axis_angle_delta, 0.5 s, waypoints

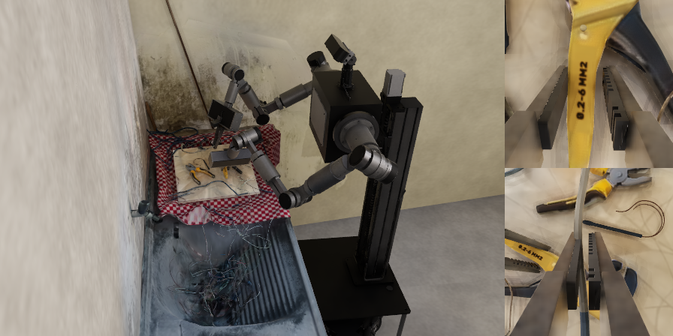R 471 -170 138, 35 23 -91, 54 -84 -1, 5. L 434 -121 52, 13 -61 -78, -99 -15 -5, 21. Camera 497 1559 1202, -9 -82 -56, -99 10 0

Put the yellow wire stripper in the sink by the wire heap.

right rotation: 0.04 -0.79 -0.61 0.1; gripper: 0.0
left position: 0.4 -0.3 1.8; rotation: -0.75 -0.66 0.01 20.3; gripper: 0.0
